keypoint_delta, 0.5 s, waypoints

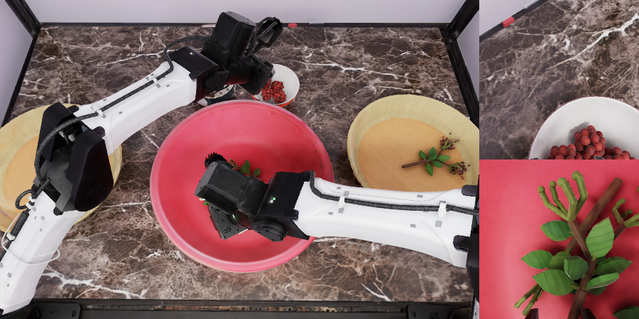R -30 663 210, -34 89 29, 85 16 50, 30. L 51 620 527, 53 65 55, 72 -1 -69, 37. Camera 706, -1 90 44, 100 1 0

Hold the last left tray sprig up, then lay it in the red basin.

R510411498496498502504498506 L409422411449531519435541477
